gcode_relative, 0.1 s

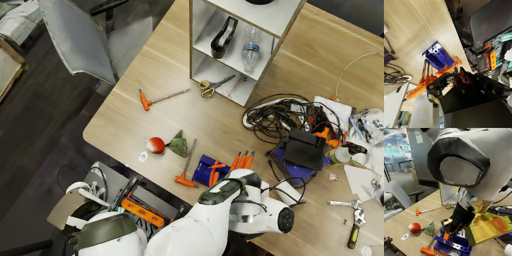R 347 -205 227, -3 41 -91, -86 45 23, 10. Camera 251 -115 1345, 22 13 -97, 54 -84 1

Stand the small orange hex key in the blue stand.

G91 G1 X4.2 Y-5.5 Z-7.4 A2.8 B-3.9 C-2.2 S0.5
